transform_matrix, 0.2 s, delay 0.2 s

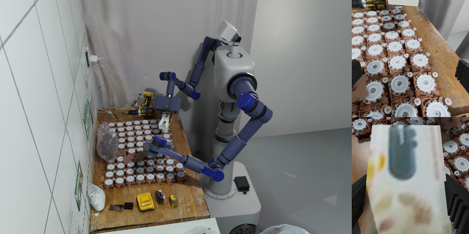R 405 37 180, 23 60 -77, 93 -36 0, 50. L 443 224 154, -21 -85 -48, -97 23 1, 81. Camera 515 1619 1291, -9 -82 -56, -99 11 0
right matrix: 0.273 0.934 0.232 0.405 0.718 -0.358 0.597 0.037 0.640 0.004 -0.768 0.180; gripper: 0.050
left matrix: -0.101 -0.973 -0.207 0.443 -0.468 0.230 -0.853 0.224 0.878 0.011 -0.479 0.154; gripper: 0.081

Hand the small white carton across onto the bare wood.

right gripper: 0.010
left matrix: -0.122 -0.939 -0.322 0.440 -0.331 0.344 -0.879 0.129 0.936 -0.001 -0.352 0.188; gripper: 0.082
